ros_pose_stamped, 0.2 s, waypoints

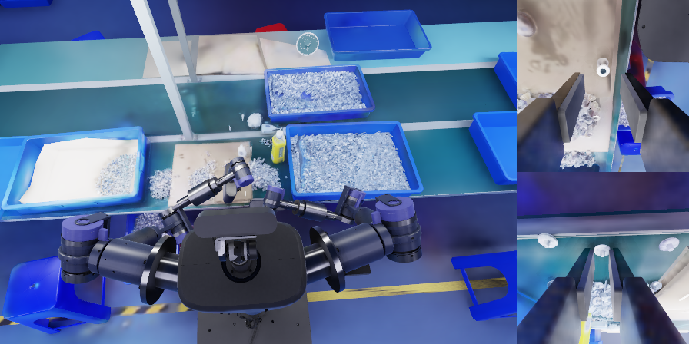R 350 -99 3, 50 -2 -87, 4 100 0, 11. L 372 98 53, 1 26 -97, -100 1 0, 29. Camera -189 -37 1286, 48 -2 -88, -6 -100 -1
right_pose: {position: {x: 0.3504, y: -0.0993, z: 0.0033}, orientation: {x: 0.021, y: 0.966, z: -0.005, w: 0.257}}
right_gripper: {position: 0.0114}
left_pose: {position: {x: 0.3716, y: 0.0982, z: 0.0533}, orientation: {x: -0.698, y: 0.704, z: 0.091, w: 0.095}}
left_gripper: {position: 0.0290}

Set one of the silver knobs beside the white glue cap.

right_pose: {position: {x: 0.3506, y: -0.0994, z: 0.0061}, orientation: {x: 0.019, y: 0.966, z: -0.004, w: 0.257}}
right_gripper: {position: 0.0096}
left_pose: {position: {x: 0.3723, y: 0.0975, z: 0.0426}, orientation: {x: -0.698, y: 0.704, z: 0.093, w: 0.095}}
left_gripper: {position: 0.0284}
